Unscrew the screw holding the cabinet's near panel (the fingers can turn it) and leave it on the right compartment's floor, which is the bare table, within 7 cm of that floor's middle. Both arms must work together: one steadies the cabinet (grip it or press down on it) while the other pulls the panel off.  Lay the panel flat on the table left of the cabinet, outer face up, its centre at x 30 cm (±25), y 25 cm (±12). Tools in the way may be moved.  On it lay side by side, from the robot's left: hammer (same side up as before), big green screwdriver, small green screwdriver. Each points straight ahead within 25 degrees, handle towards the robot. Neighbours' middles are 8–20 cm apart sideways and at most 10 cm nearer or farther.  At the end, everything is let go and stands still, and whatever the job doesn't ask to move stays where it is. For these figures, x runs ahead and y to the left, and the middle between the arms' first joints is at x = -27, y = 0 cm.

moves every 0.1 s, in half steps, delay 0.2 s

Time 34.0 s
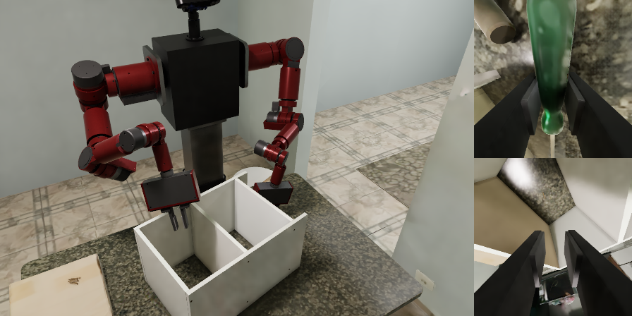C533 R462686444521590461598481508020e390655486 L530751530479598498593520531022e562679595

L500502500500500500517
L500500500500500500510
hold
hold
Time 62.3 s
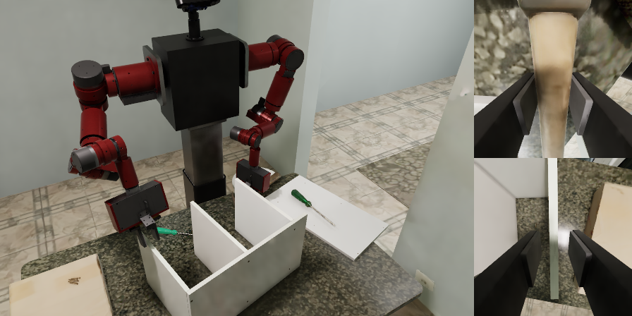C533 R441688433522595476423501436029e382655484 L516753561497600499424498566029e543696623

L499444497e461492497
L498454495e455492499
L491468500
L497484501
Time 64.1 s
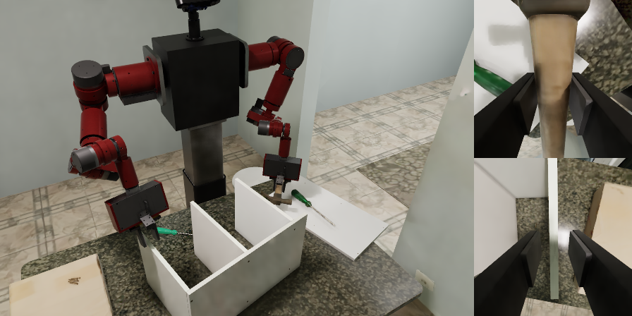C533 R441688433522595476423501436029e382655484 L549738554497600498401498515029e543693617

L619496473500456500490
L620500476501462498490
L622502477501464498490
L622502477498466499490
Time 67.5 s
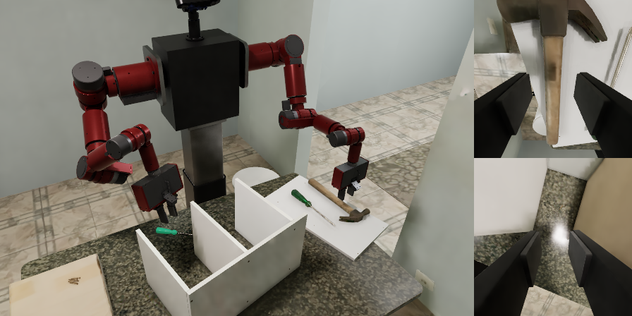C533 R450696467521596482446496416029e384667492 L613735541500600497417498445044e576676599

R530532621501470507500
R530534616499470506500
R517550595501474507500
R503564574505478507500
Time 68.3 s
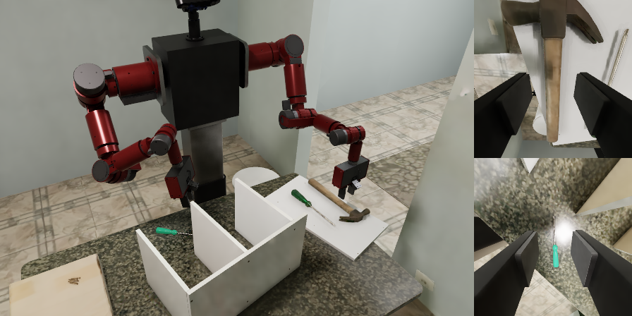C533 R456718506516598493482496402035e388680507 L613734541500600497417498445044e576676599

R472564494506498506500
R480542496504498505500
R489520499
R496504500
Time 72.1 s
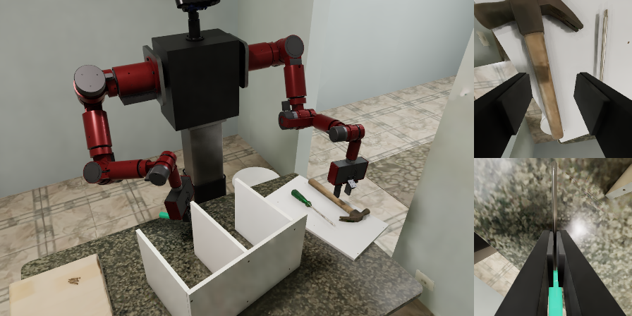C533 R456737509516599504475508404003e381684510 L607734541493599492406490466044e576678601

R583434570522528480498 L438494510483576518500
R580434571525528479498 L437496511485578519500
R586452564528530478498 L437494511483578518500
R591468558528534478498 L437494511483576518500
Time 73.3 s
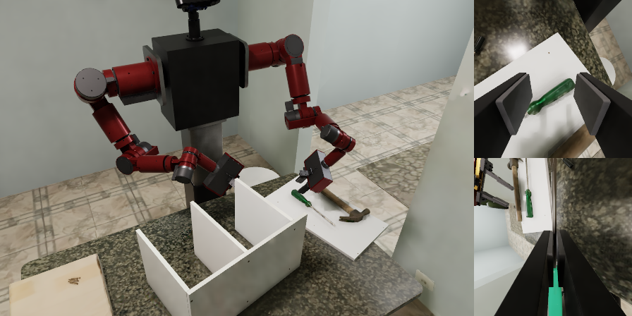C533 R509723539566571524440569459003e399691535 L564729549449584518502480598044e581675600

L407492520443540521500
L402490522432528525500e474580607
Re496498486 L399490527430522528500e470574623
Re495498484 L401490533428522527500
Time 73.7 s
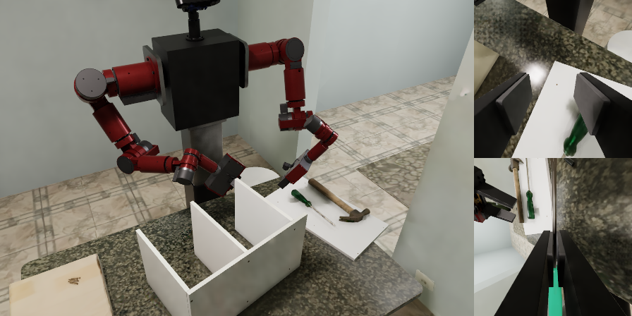C533 R510724539567570524440570461003e399691537 L545725550442581504539523589044e575685610

L398490533428522527500
L397488531430520528500
L410488528438518526500
L421492528449516523500
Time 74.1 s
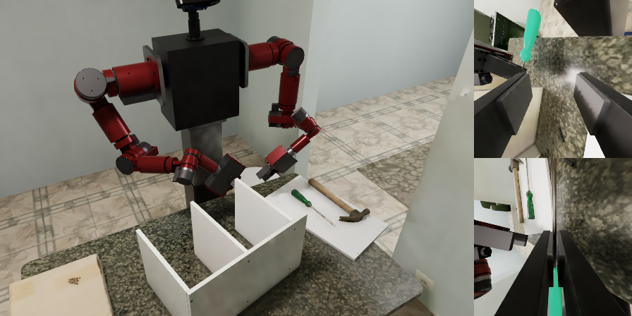C533 R510724539567570524440570462003e399691535 L526722554427564477542570558044e568697633

L445494518465510515500
L466498513479506509500
L483500507491502504500e515498515
L496502503e521498507
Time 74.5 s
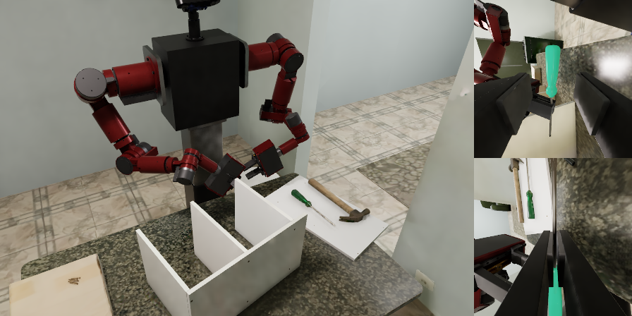C533 R510724539567570524440570462003e399691535 L509719559414537464533593517044e558699649

L503502504
hold
hold
hold
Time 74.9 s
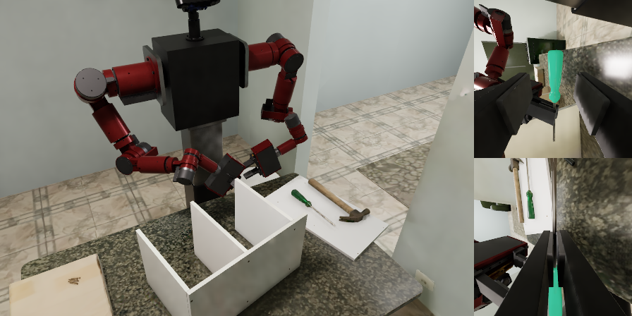C533 R510724539567570524440570462003e399691535 L507719559414535464532594515044e560699651

hold
L495502497500500500493
L488506496500500500493
L477510492500500500495
L468516487e512500491
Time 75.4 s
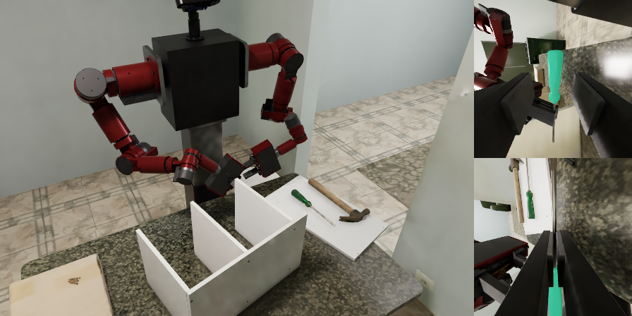C533 R510724539567570524440570462003e399691535 L507720559414536464532593515039e560699650

L466516486e519500490
L468520492
L475512491
L483504493
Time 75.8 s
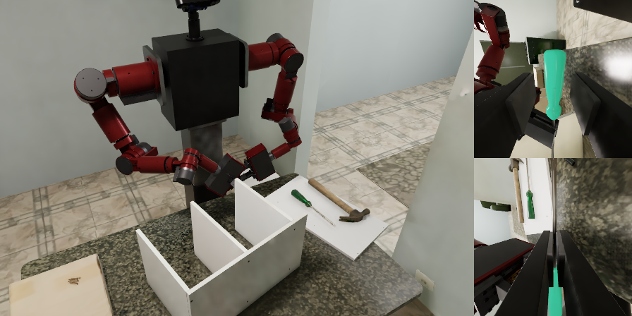C533 R510724539567570524440570462003e399691535 L501723557414535464532594515036e561699649

L493502496499500502465e521498495
L498500499499500502465e524498497
L503502504501502498480
L502500501501502498481
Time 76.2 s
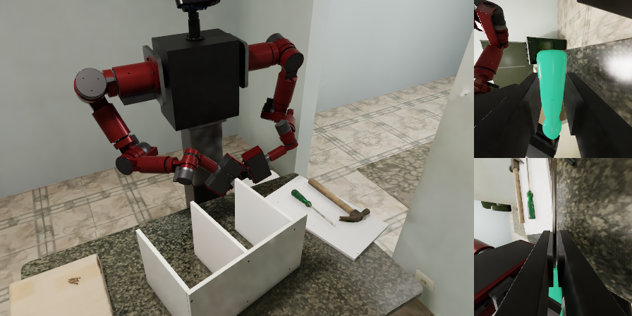C533 R510723539567570524440571462003e399691535 L497724555414535464531594515021e561700647

L500502500500500500481
R500500500497500501522
R500500500499500502522
R499500502500500500509
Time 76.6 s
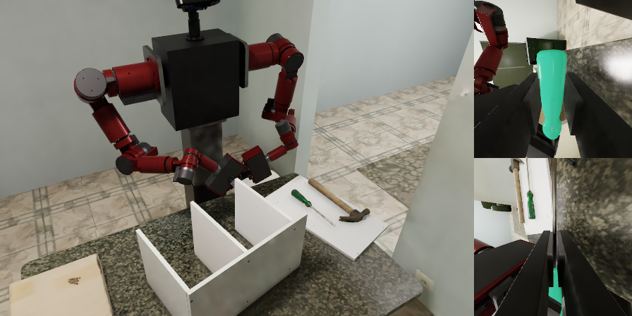C533 R510724539567570524440570462009e399691535 L497724555413535464532594515020e562699647

hold
hold
hold
hold
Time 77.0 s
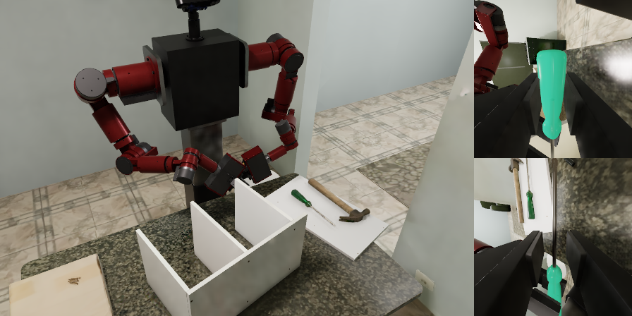C533 R510724539567570524440570461024e399691535 L497725555413535464532594515020e562699647

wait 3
R495494497 L502498501
R487486495
R473474490 L512496504
R465464485 L521492507501500498490e543494505
R451460473498502499500 L537500507509498487490e558490497
R436456463496504500500 L555510507516498475490
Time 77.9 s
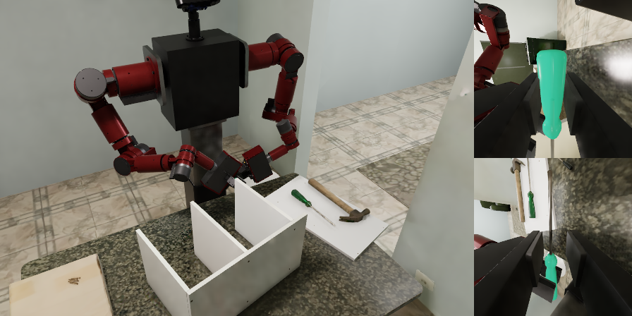C533 R505719538567571524440570461024e396691533 L499724556413535464531594515020e564699647

R425458453493506501500 L569522499525496461490
R420462446491508500500 L579536493534494450490
R417464444489510499500 L585538485537494445490
R414466440488510501500 L588538480541494440490
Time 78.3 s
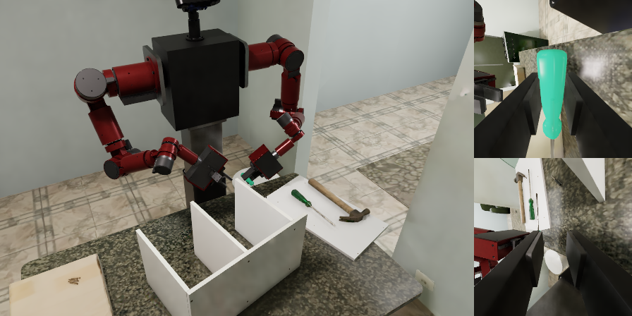C533 R493711531567571520439569461024e389692530 L510727557423556469548583530020e573697645

R412466439488510501500 L590530472539494439490
R412464439488510501500 L590524469539494441490
R412464439488510501500 L573528474530496453490
R414464440488510501500 L556532476522496464490
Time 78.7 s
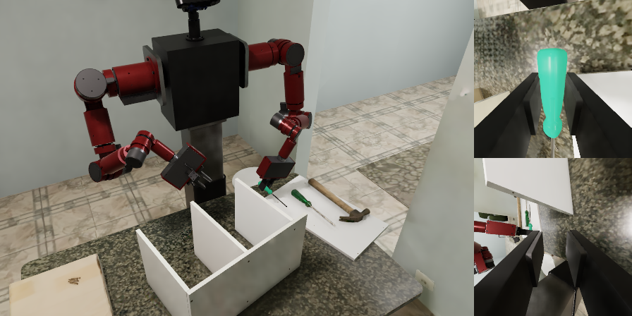C533 R474703519568572509436566460024e376693525 L529737555458590491574540554020e577691622

R412466439488510501500 L534538487514498478490
R413464437488510501500 L515538490507500490490
R412464439488510501500e447486489 L506528497e473508499
R412464439488510501500e446484491 L502518501e473514508
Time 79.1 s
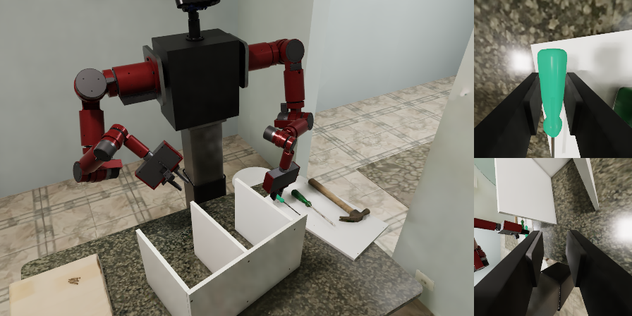C533 R453694505568573497433562459024e361690520 L543746551486599509579506561020e574685607

R413464442488510501500 L495512502
R411462438488510501500 L497506501
R422468447490508501500 L500502500498500499516
R433474452490508501500 L500500500500500500516
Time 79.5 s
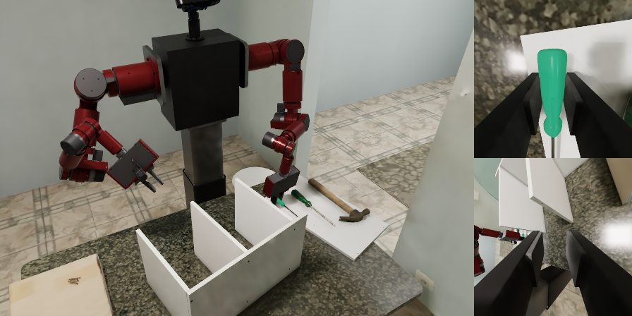C533 R437687494568572488430558459024e351687518 L543750551487599510579504561020e571686607

R452482467493506501500 L500500500500500500509e485506503
R470488479 Le484506505
R487494491 L495500502
R497498496 L502498501
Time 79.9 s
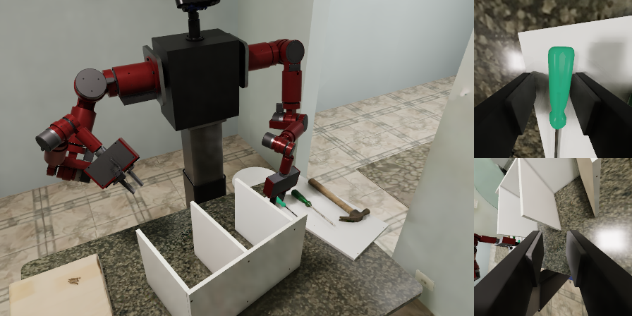C533 R422681484566572479427555459024e341683518 L543750550488599509579504561036e569687607

hold
hold
hold
hold
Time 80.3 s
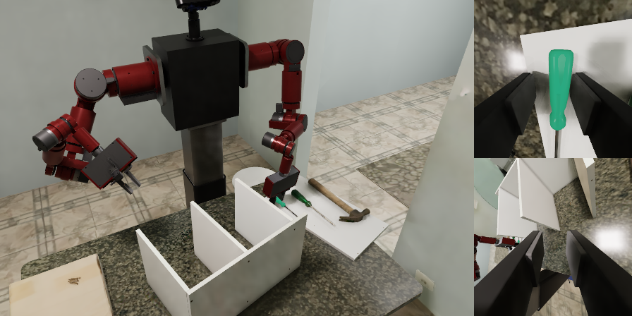C533 R421680483566572479427555459024e340682518 L543750551487599509579505561036e569687608

hold
hold
L500490500
L501480498
L504460500
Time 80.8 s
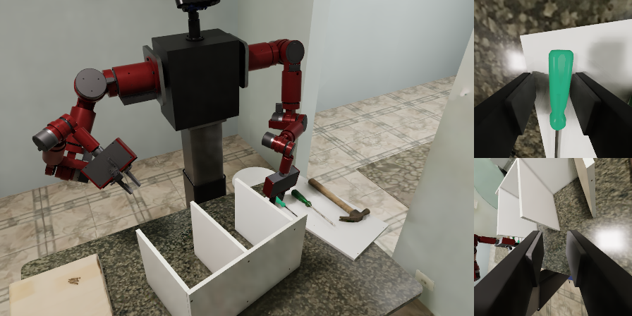C533 R421680483566572479427555459024e340682518 L543750551487599509579505561036e569687608

L508442502
L527436510
L542434518501498503500
L564442532
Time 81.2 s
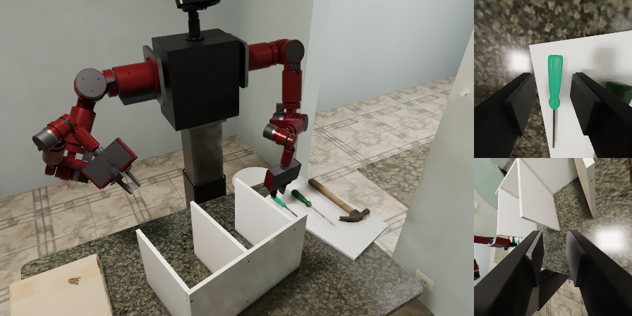C533 R421680483566572479427555459024e340682518 L545740552487599510580504560036e571686607

L580450541500498504500
L590456548
L598458550501498503500
L598458550500498504500
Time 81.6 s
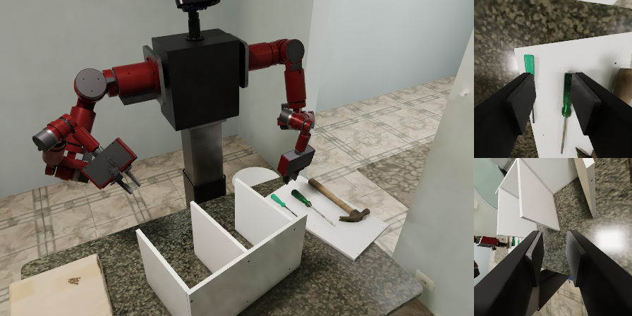C533 R421680483566572479427555459024e340682518 L559727560484598510579506561036e580685612

L598458550500496504500
L584462546
L574468540501498503500
L552478526
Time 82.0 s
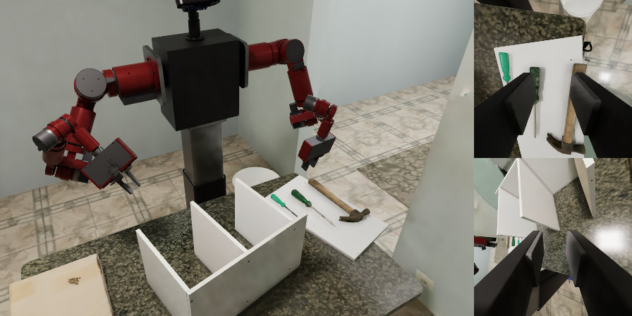C533 R421680483566572479427555459024e340682518 L579718571480597511578509562036e591682620

L534484516
L516492509
L504498500
hold
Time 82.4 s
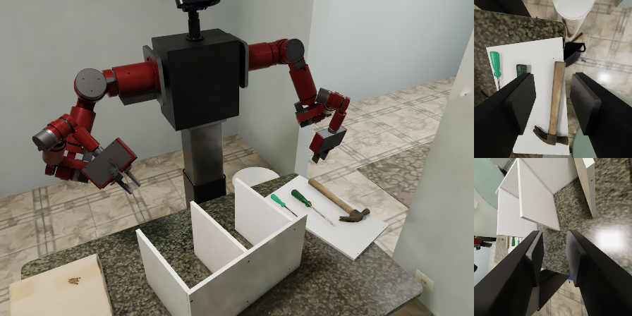C533 R421680483566572479427555459024e340682518 L588714576479597511578510562036e597680624

hold
hold
hold
hold
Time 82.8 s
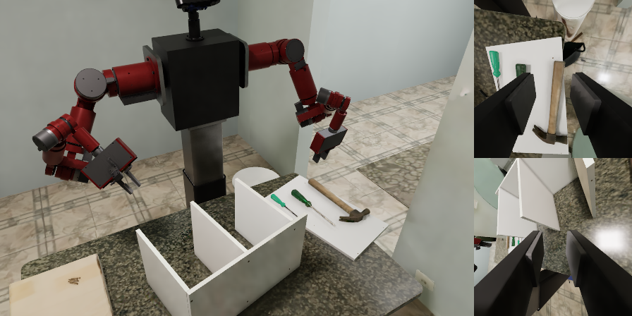C533 R421680483566572479427555459024e340682518 L589714576479597511578510562036e597680624

hold
hold
hold
hold
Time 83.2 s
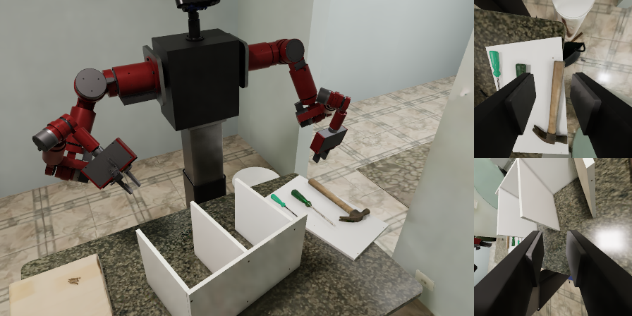C533 R421680483566572479427555459024e340682518 L589714576479597511578510562036e597680624

hold
hold
hold
hold
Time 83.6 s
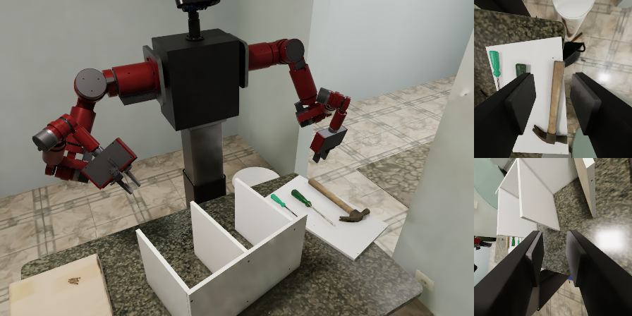C533 R421680483566572479427555459024e340682518 L589714576479597511578510562036e597680624

done
